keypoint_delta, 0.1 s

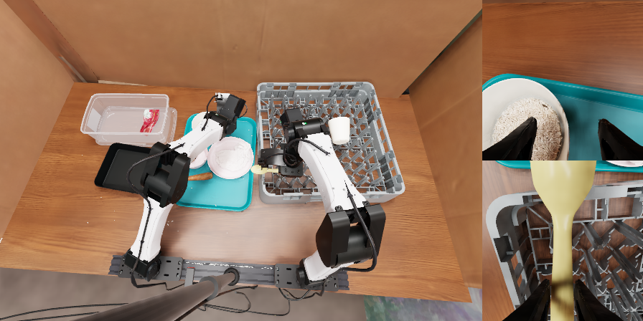R 149 715 275, -3 100 0, 7 0 100, 18. L -80 794 533, -20 73 66, 98 16 11, 49. Camera 872, 0 92 40, 100 -1 0

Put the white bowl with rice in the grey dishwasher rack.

R523502507503499516499500481 L496519502496499500505501501
